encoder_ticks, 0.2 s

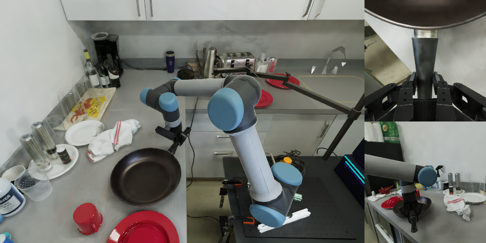R joints -217 -58 77 70 102 -274, 448 -236 72, -11 -17 -98, 84 -55 0, 26. Camera 408 510 801, 2 -78 -62, -100 -2 0
-424,1389,2927,2844,3207,-1072,26

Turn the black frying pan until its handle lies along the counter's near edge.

-421,1413,2883,2848,3205,-1144,0
